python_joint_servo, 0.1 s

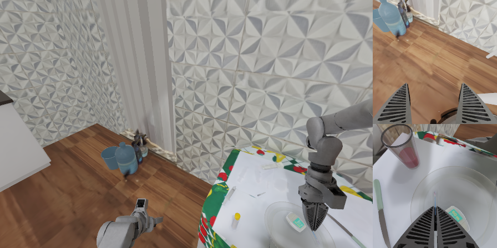R joints 49 -39 -162 -57 -44 69 -5, 328 -466 36, -39 -2 -92, 10 99 -6, 2. L joints 67 0 0 -102 0 54 -1, 442 218 -152, 51 -2 -86, -1 -100 2, 119. Base. Camera 47 23 692, 84 1 -54, 0 -100 0
right.servo_j([0.859, -0.681, -2.830, -0.995, -0.773, 1.196, -0.080])
right.gripper.move(0.002)
left.servo_j([1.169, -0.003, 0.007, -1.779, -0.008, 0.950, -0.010])
left.gripper.move(0.119)
base.move(0.000, 0.000, 0.000)

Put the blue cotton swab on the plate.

right.servo_j([0.853, -0.678, -2.830, -0.988, -0.779, 1.194, -0.089])
base.move(0.000, 0.000, -0.001)
